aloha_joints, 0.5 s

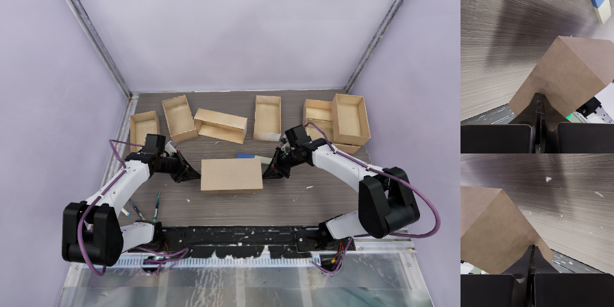R joints 21 84 49 -34 -32 49, 221 -97 88, 9 61 -79, -34 -72 -60, 0. L joints -7 72 41 -35 36 -47, 221 156 104, 25 -62 -74, 44 -61 66, 0. Camera -113 16 856, 49 2 -87, 0 -100 -3
[-0.115, 1.260, 0.715, -0.616, 0.630, -0.813, 0.00, 0.360, 1.474, 0.856, -0.587, -0.561, 0.854, 0.00]

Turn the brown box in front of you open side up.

[-0.086, 1.185, 0.622, -0.280, 1.052, 0.178, 0.00, 0.345, 1.253, 0.631, -0.015, -0.829, 0.062, 0.00]
